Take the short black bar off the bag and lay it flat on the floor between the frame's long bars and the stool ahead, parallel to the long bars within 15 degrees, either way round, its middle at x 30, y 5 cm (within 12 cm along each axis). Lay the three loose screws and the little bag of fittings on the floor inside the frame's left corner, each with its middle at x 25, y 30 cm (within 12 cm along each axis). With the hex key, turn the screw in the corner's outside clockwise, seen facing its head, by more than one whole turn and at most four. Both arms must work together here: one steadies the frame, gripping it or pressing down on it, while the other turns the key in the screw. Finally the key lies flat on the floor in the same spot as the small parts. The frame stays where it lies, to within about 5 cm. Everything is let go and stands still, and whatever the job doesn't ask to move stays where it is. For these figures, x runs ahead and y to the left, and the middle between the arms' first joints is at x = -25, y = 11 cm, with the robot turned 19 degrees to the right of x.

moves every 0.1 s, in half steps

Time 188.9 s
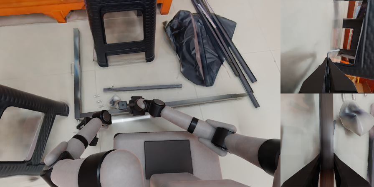C572 R494725297456589494487499599028e582644254 L424723273409540487460409497003e447630234

L498496506
L498496506
L496496505
L497498503
L497498503
L497498503502500501527
L497498501502500501527
L499500502500500500520
hold
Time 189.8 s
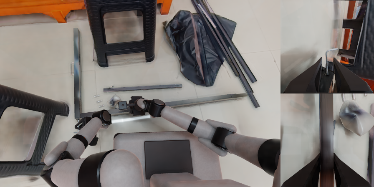C572 R494725297456589494487499599028e582644254 L423723273409540487460408496028e447629234

hold
hold
hold
L503500497502500488500
L505500491503500478500
L500500487505500461500
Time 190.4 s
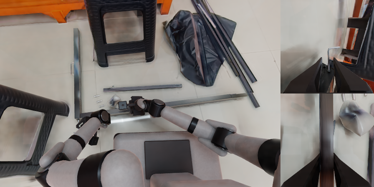C572 R494725297456589494487499599028e582644254 L425724274415552489448415494028e444626233

L496502488505498447500
L494498492507498443500e455424489
L493496496506498445500
L494496498506498445500
L500500494505498442500
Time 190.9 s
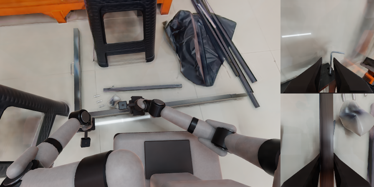C572 R494725297456589494487499599028e582644254 L426725273449586492415448489028e435611230

L497498495507498443500
L495500490506498445500
L494504481503498446500
L499506483504500444500
L501506485503500453500
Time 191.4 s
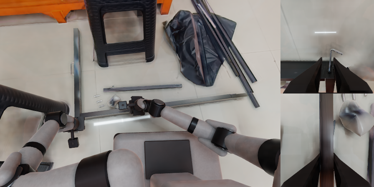C572 R494725297456589494487499599028e582644254 L426724275503600501401503487028e433607228

L501508485501498460500
L512508489499498477500
L510508491498498493500
L504504493
L503504492
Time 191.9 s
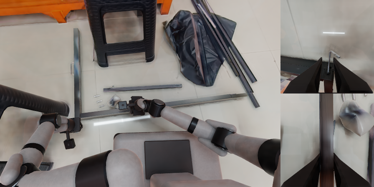C572 R494725297456589494487499599028e582644254 L427724274517599502402517487028e434611228

L501504490
L501504492
L502504494
L501502496
hold
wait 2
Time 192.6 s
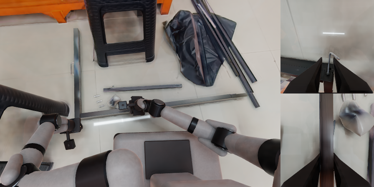C572 R494725297456589494487499599028e582644254 L427725273517599501402517486028e434611228

L500500500500500500472
L501500498500500500472
L501500498500500500486
hold
hold
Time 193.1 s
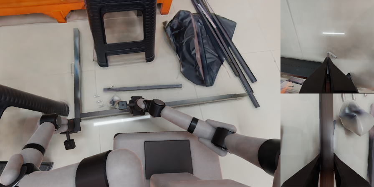C572 R494725297456589494487499599028e582644254 L427725273517599501402517486002e434611228

hold
L501500504499500508498
L497500508499500516499
L493500508496502530499
L492500504495502540499
L492498506495502547499
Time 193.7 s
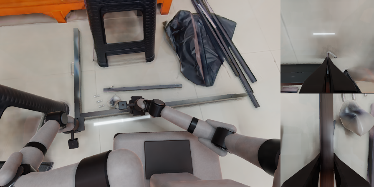C572 R494725297456589494487499599028e582644254 L426725273493600497401493486002e433608228

L491496508495502545499
L491494508495502545499
L496496507495502545499
L496496507496502543499
L496496507496502543499
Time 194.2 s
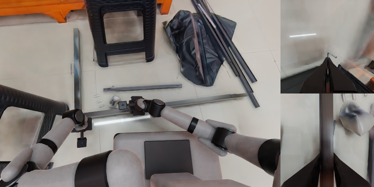C572 R494725297456589494487499599028e582644254 L425725273454589492412454490002e434610229

L496494507495500545499
L496494507495500545499
L496494507496500543499
L497494508496502543499
L497494509497502546499
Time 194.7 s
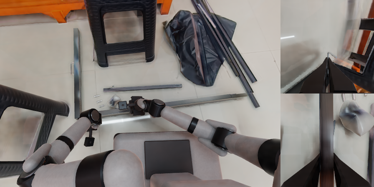C572 R494725297456589494487499599028e582644254 L424724273424564487436423493002e440620232

L495494509497502547499
L494494511497502539499
L497494509497502533499
L499496510500502519499
L497498509504502508499
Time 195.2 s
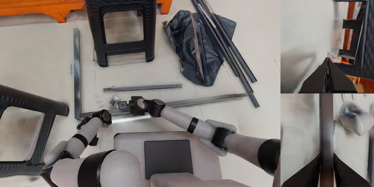C572 R494725297456589494487499599028e582644254 L424723273410541486459409497002e447629235

L497496509
L495496509e499492508
L497496509e501492511
L497496509
L495496509
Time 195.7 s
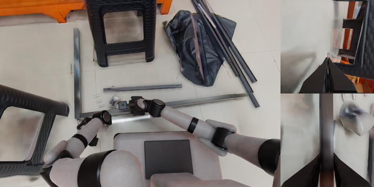C572 R494725297456589494487499599028e582644254 L424723273409540487460409497002e447628235

L498498506
L498498506
L498498506
L499498504
L499498504500500500528
L499498504500500500528
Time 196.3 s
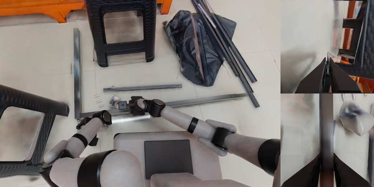C572 R494725297456589494487499599028e582644254 L424723273409540487460409497009e447628235

L499498502500500500520
L501502496
L501502496
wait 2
L500502494501500490500
L503500491503498478500
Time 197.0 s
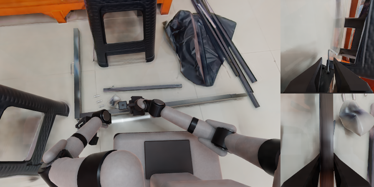C572 R494725297456589494487499599028e582644254 L425723274412546488455411495028e445626235

L502500488505498460500
L497502491505500447500
L491496497506500445500
L491494497506498445500
L494496498506498445500
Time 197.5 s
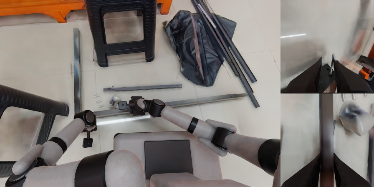C572 R494725297456589494487499599028e582644254 L426725272440580491421440490028e436613231

L494496500508498446500
L496496499508500446500
L493498496506500445500
L492502485504500444500
L498504487504500444500
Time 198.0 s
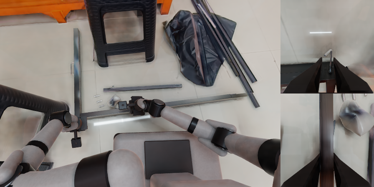C572 R494725297456589494487499599028e582644254 L428725275490599499401490486028e433606228

L500504487503500453500
L500506487503500461500
L510508489499500477500
L505508491497500495500
L504504495
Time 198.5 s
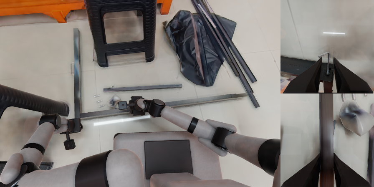C572 R494725297456589494487499599028e582644254 L427725273518598502403518486028e434610228

L501502496
L501502496
L499502496
L499502496
L499500496
hold
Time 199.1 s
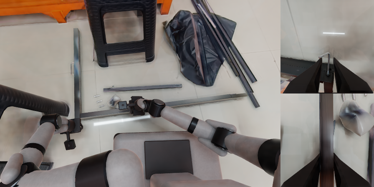C572 R494725297456589494487499599028e582644254 L427725273517598501402517486028e434610228

hold
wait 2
L498500499
L496502499
L496502499498500499472
L496500501500500500472
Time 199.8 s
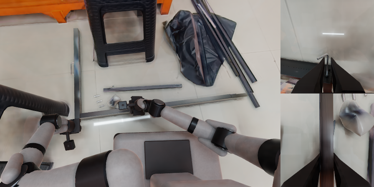C572 R494725297456589494487499599028e582644254 L426725272517599500402516486015e434611228

L501498504503500499486
L498498506
hold
hold
L496498507499500508498
L495498509499500516498
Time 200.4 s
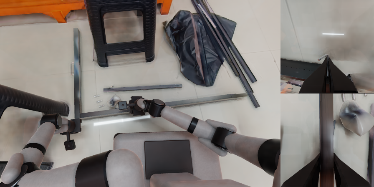C572 R494725297456589494487500599028e582644254 L427725272516599500402516486002e434611228

L496498507495500532498
L492494512496500543498
L490492511497502547498
L494492511498502544498
L494492511498500544498
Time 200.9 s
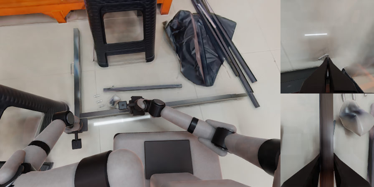C572 R494725297456589494487500599028e582644254 L425726272477597494404476488002e433608229

L496492513496500543498
L496492513496500543498
L498492512496502543498
L500492513498502544498
L500490513498502544498
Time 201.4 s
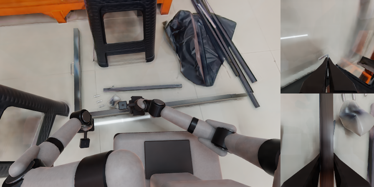C572 R494725297456589494487500599028e582644254 L424725272444582490418443491002e436612230

L502492513496500543498
L502492511496500543498
L502492511498500544498
L502494511496502543498
L502494511495502539498
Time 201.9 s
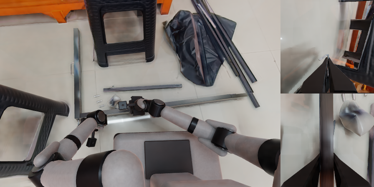C572 R494725297456589494487500599028e582644254 L424724272415550486450414496002e443624234

L502494511498502531498
L502496511501502517498
L504498512503502505498
L502498511
L501496511
L501496511
L501496511
L501496511
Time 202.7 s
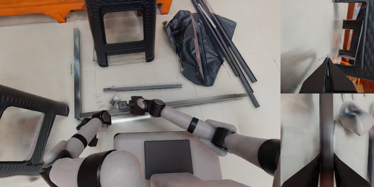C572 R494725297456589495487499599028e582644254 L423723272410541486459409498002e446628235

L501496509
L501496509
L502498507
L502498507502500501527
L500498506502500501527
L502500501501500498520
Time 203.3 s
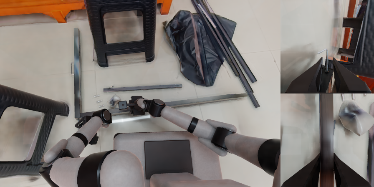C572 R494725298456589495487499599028e582644254 L424722275409541488460409495027e447628236

L499506485
L499506485
L499504489
L499504489
L500506487499500489500
L501506485501498479500
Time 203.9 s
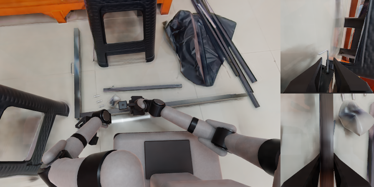C572 R494725298456589495487499599028e582644254 L424723274412545488455411495028e445626235

L499504489505498460500
L500504494508498446500
L493498496507498443500
L491496501506498445500
L492492506508500446500
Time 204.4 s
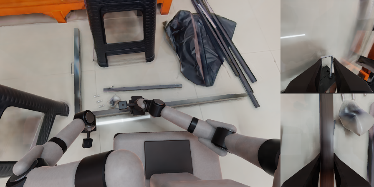C572 R494725298456589495487499599028e582644254 L426726272444583491418444490028e436613230

L496494505508500444500
L496496501508500444500
L493496502508498446500
L495502490504500444500
L499502489505500442500
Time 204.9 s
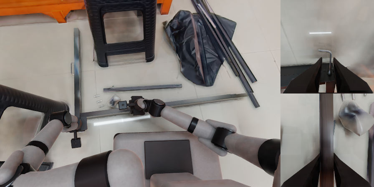C572 R494725298456589495487499599028e582644254 L427725274495600499401495487028e433607228

L501502492504500451500
L500504494503498461500
L512506496501500477500
L509504497500500494500
L504502499
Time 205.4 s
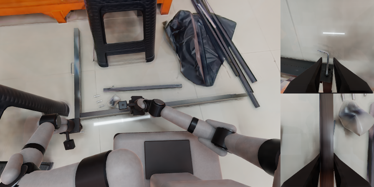C572 R494725298456589495487499599028e582644254 L426725273517598501403517486028e434611228

hold
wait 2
L501500498
L503500499
L502500501500500500472
L502500501501500498472
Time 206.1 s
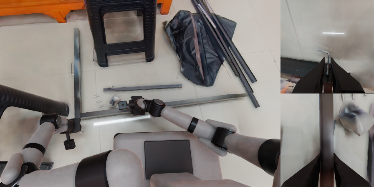C572 R494725297456590495487499599028e582644254 L427725273517599501402517487008e434611228

L501500498501500498486
hold
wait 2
L499500502497500508498
L498500506496500518498
L495498509495500532498
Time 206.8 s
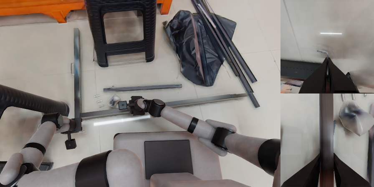C572 R494725297456590495487499599028e582644254 L427725273509600499401508486003e433610228

L494498506494502542498
L490496505495502547498
L494494506495502545498
L496494505495500545498
L496494505495500545498
